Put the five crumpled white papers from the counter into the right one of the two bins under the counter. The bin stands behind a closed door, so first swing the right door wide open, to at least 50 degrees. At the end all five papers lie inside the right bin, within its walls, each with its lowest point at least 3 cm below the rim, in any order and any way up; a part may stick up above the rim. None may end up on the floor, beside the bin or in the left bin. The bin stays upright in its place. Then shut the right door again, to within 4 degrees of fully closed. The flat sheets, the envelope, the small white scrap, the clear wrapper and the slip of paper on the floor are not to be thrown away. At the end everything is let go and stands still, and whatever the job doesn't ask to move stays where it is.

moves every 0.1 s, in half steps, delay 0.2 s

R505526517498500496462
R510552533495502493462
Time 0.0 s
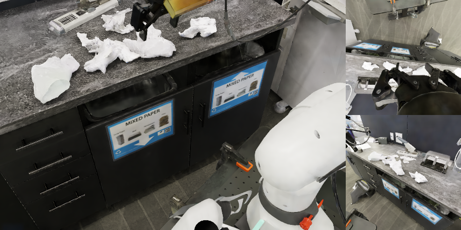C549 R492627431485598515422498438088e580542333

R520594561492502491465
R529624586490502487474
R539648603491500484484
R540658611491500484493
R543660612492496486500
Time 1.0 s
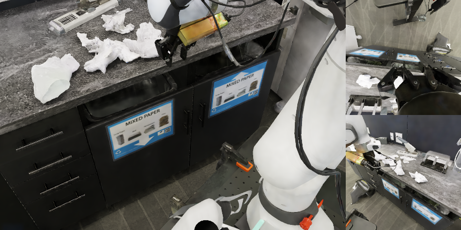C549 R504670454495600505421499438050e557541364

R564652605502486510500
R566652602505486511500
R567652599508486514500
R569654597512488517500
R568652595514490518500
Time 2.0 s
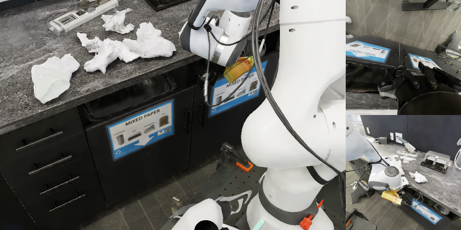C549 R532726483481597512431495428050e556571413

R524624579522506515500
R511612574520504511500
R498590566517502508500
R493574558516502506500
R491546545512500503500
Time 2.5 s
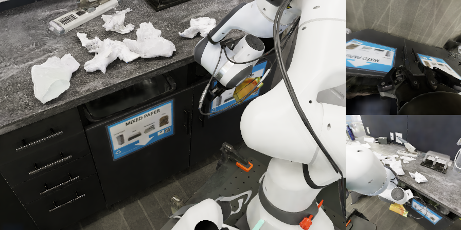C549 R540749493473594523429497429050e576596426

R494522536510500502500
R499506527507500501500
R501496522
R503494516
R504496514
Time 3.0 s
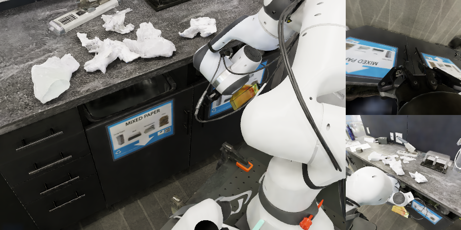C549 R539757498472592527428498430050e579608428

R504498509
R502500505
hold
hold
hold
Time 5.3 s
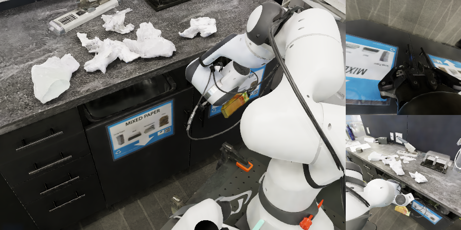C549 R533774505472591531429502429043e572627430

R496500500496500500472
R497498499498500501481
R495492493498500501487
R495492493498500501487
R495492493498500501487
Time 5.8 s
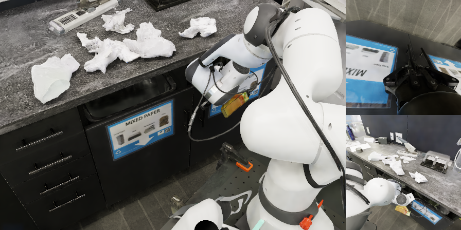C549 R533775506472591529429501429014e572627430

R495492493
R495492493
R495492493
R495492493
R505492482498496501490
R513494470498492501490
R532492444498484501490
R551492421498476501490
R576492395498466501490
R596492375498458501490
R615492369498454501490
R626492368498452501490
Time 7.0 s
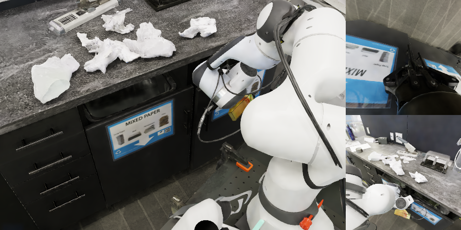C549 R538775498469592526437500423014e580625429

R635490375498452501490
R639490384501454502490
R644490395500454500490
R644490406500454500490
R646490419502454499490
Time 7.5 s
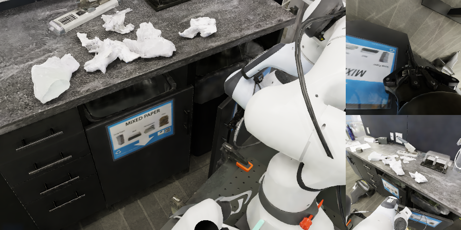C549 R560775477462591515461499408014e603619420

R645490428502454499490
R642488440503454501490
R638488451503454501490
R625488462501458502490
R616488471502460504490
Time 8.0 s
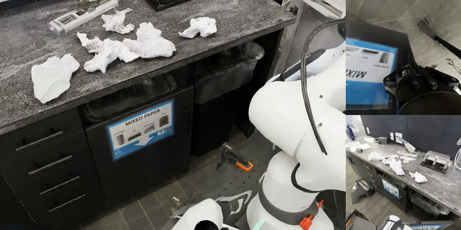C549 R589775463461592504487499401014e619615409

R599488481502464504490
R586488486502466504490
R568488492502470505490
R556488493501472506490
R540488496501476506490
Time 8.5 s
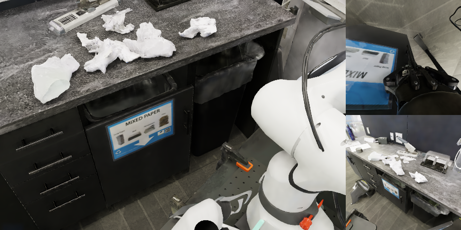C549 R612775458462592496508499400013e625615404

R529488496501480506490
R512488497501484506490
R498488496501488506490
R492488497501490508537
R488488497501492508537
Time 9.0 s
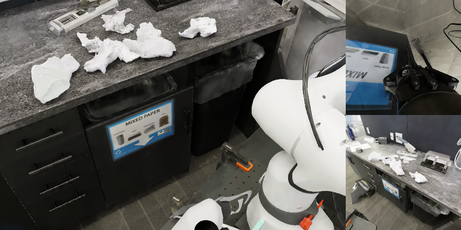C549 R621775458463592492516498401013e626617402

R488488497503492507536
R490488502504494505527
R492490506504496505518
R493490503503498503509
R496492502
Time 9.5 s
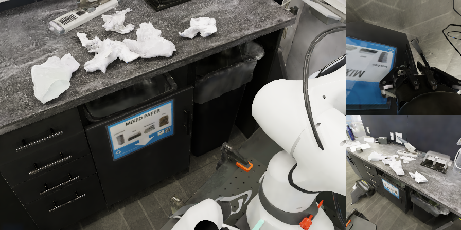C549 R621775457461592490520498402046e626617402

R497494499
R498496496
R497496497
R497498497
R499498498
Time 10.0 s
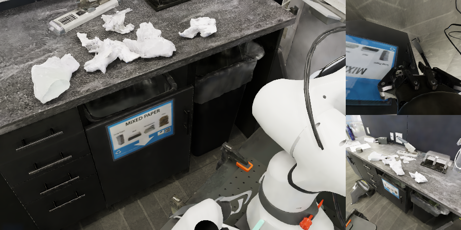C549 R620774458460591491521500402050e627617401

hold
hold
hold
hold
hold
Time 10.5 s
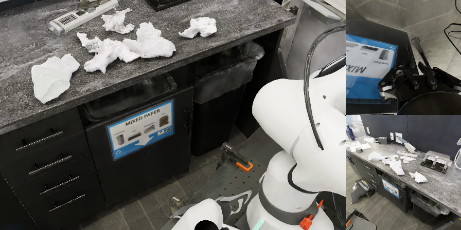C549 R620773457460591491521500402050e627615401

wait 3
R514472503500500500500
R525442502500498500500
R532406503499502498500
R530378504497508499500
R505358502492528492530
R478348501490548487530
R443354499489564481536
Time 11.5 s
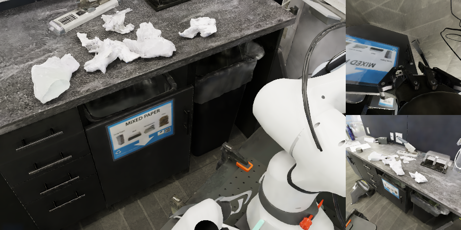C549 R625765459463593493520501402050e627609400

R419364499492574477527
R401380498492578477518
R393390499492580477509
R395400505493582479500
R397404514495582483500
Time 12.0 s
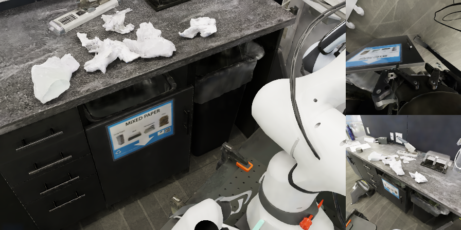C549 R618742462472596502483497402088e618584398

R402412530493580488500
R408420545492578492500
R415428561491576500500
R417434574489574505500
R419440584487574510500
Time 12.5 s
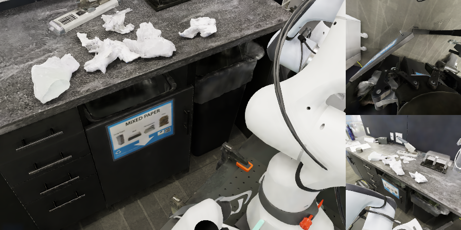C549 R598726466484598508438496422088e596567402

R419442590483572516500
R416440602480572520500
R413440610478572520500
R405436618475576522500
R399434623474578525500
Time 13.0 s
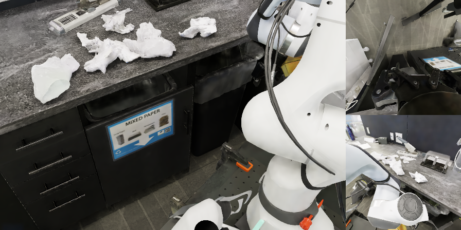C549 R581714481483598507408487462088e580562404

R395430625472578525500
R396432626470576526500
R399436623470572526500
R402442619470570526500
R404448614469566524500
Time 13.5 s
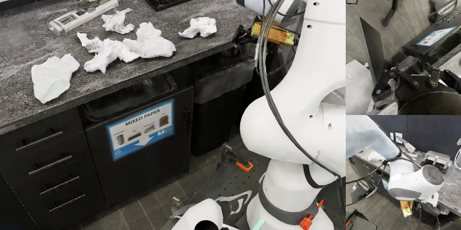C549 R564699500474596503404474512088e572563406

R406450609469564524500
R408450604469560524500
R409448601471558524500
R413450595471554524500
R417452589473550523500
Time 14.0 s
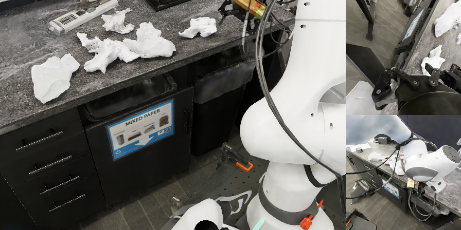C549 R549687516463593500422469554088e568568411

R425460579477542521500
R433466566478536519500
R449482548485524515500
R460492533490512511500
R468500523493506510500
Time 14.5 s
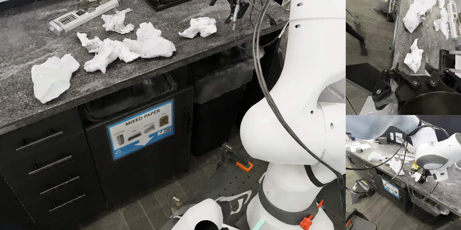C549 R539677528454589501445471578088e566574416

R472502517493502510500
R473502514495502509500
R473500512495500509500
R477500512498500505500
R484498514
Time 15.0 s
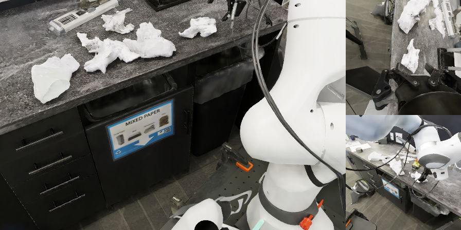C549 R537677530452588500449472581088e566576418

R493496510
R500494504
R503494501
R504496498
hold
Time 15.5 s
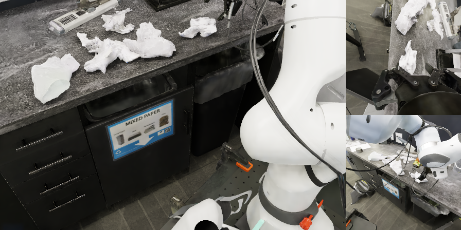C549 R534677532450587499449472581088e565579419

R500500496
R500500496
R500500496
R500500496
R500500496
R500500496
R500500496
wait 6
R485530500500498500500
R467564499500496500500
R455588502
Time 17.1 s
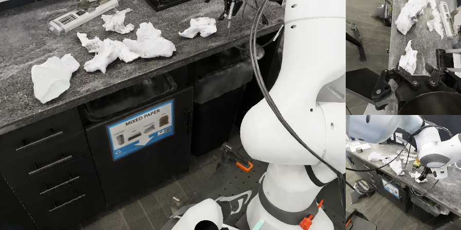C549 R535677532450587499449472581088e565579419

R449602509
R455592513
R465574515
R479544518506498499500
R490522522506498499500
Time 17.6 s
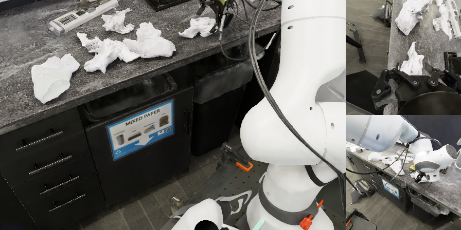C549 R527690529450587496448474582088e563583421

R496510521506498499460
R498508520506498499460
R498508520504498500460
R497508519504498500460
R497508519504498500460
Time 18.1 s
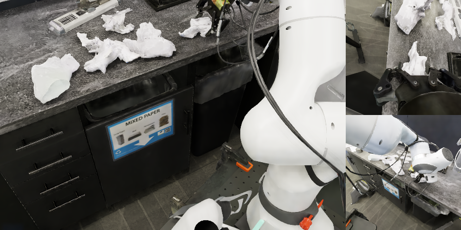C549 R526693529451587497448474581072e562585422

R497510514504498500460
R498512510502498499460
R499512507502500499460
R500512504500500500460
R501510502499500498460
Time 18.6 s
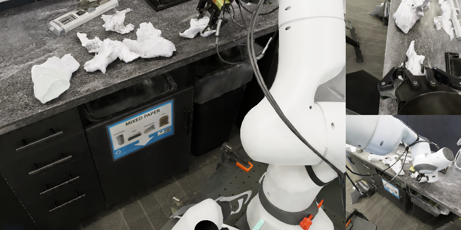C549 R525693531450587498448471580049e562586423

R502510499
R501510497
R501510497
R503510497
R503494497
R504476494
R505452491
R508428488
R507414482
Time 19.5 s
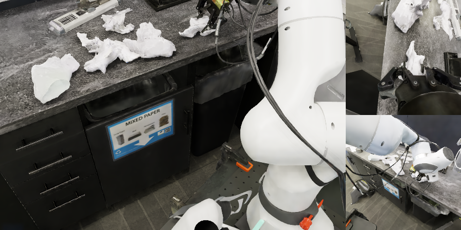C549 R525693532450587499448471580049e561586423

R508406474
R509426470493500499490
R508452468493502499490
R507474466490502498490
R506486464490502498490
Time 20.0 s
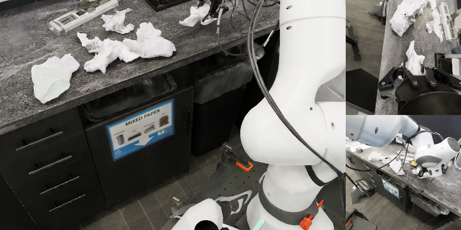C549 R525682535450586501447468579049e562582421

R506488464490502498490
R507486466490502498490
R507484471493502499490
R506486478
R504490485
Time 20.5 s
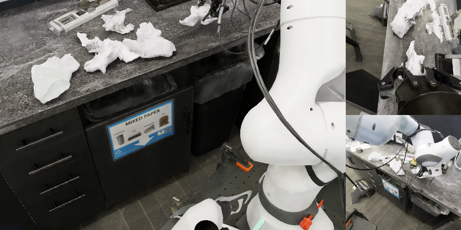C549 R526680533449586499448470580049e562581420

R503496492
R504502498
R503506501
R502506504
R502504505
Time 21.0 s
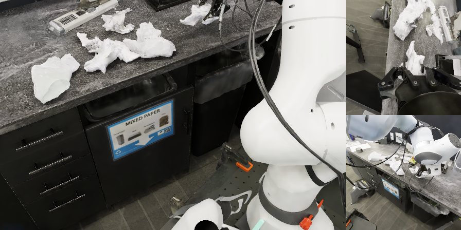C549 R526678530450586498448472581049e562578418

R501502506
R501502506
R499502507
R499502507
R499502507
R499502507
R499502507
R499502507
R499502507
R499502507
R500502504
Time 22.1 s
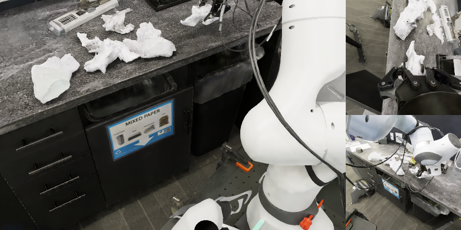C549 R526678530450587498448472581048e562578418

hold
hold
hold
hold
hold
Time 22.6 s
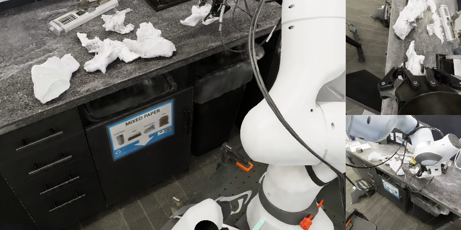C549 R526679530450587498448472581048e562578419

R526504474503504507490
R550506445506508513490
R575514412512512519490
R589514385519516524490
R594520365527518521490
R594526352531520517490
R583544356536518506490
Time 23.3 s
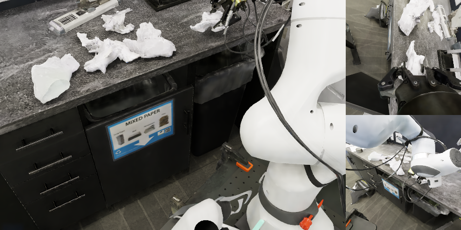C549 R537684525443582507456462581048e568573415

R570560367536516497490
R549584393536508488490
R532602418536504482490
R518616451534496478490
R508628474533492475490
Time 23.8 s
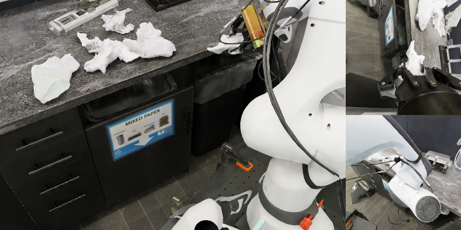C549 R551694508440575529466444575048e576564406

R504634498532486473490
R501638517532484473490
R501636541537482475490
R503636556540482476490
R500628574545482478490
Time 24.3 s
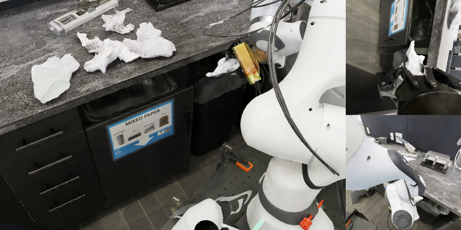C549 R550715503447574541453434559048e578573414

R497620589548484479490
R490596602549486483490
R486576613549488483490
R483552615546492484490
R479534612543494483490
